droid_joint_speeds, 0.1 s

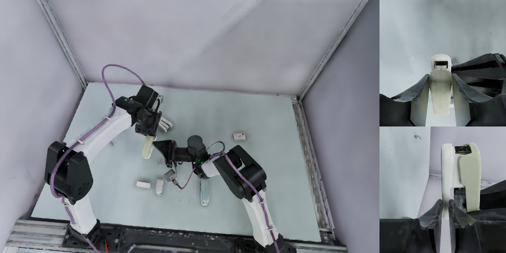R joints 40 131 62 59 -50 -105, 353 125 100, 1 99 -11, -14 11 98, 9. L joints -23 107 93 -53 -2 -11, 381 143 143, 37 -12 -92, -20 -98 5, 28. Camera -84 -28 938, 54 2 -84, 7 -100 2

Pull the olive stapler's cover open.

[0.00, 0.00, 0.00, 0.00, 0.00, 0.00, 1.00, -0.02, -0.19, 0.12, -0.42, -0.03, -0.01, 0.73]
